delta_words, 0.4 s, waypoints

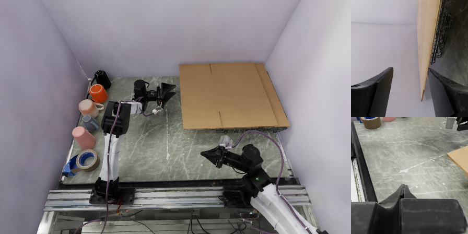R 121 785 330, -91 8 41, 41 2 91, 0. L -11 817 713, 100 -1 1, 1 100 3, 57. Camera 956, 0 83 55, 100 0 0

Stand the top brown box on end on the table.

R left 2 up 4 near 2 tipaway 1 ccw 1 L right 2 down 19 near 4 tipnear 2 cw 1 tipleft 1 open 1
